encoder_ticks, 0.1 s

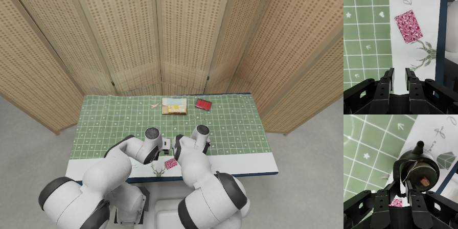R joints -31 -27 63 -168 54 140 -1, 274 -128 101, -9 11 -99, -89 -46 3, 18. L joints -27 -29 -7 -173 -6 144 16, 253 93 152, 0 0 -100, -100 -1 0, 20. Camera -87 -7 1261, 49 1 -87, 3 -100 0
1692,1746,2763,136,2662,3642,2040,18,1746,1714,1970,74,1984,3690,2233,20

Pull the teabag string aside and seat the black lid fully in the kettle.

1742,1698,2715,109,2691,3605,2011,18,1746,1714,1970,74,1984,3690,2233,20
